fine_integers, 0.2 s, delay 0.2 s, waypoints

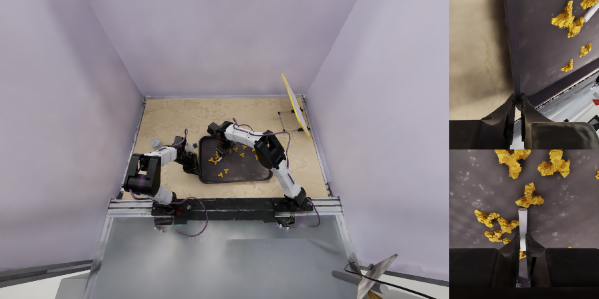R 292 40 17, 8 -9 -99, -68 -73 2, 8. L 187 176 23, 1 -52 -85, 3 -85 52, 8. Camera -153 43 962, 45 -1 -89, -3 -100 0
29172,3998,1726,28646,-11300,1616,775,18700,17578,2301,25890,446,-5,765

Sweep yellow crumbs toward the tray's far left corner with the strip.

34416,5446,926,27016,-14844,1685,0,18630,17525,2402,25929,348,1,0
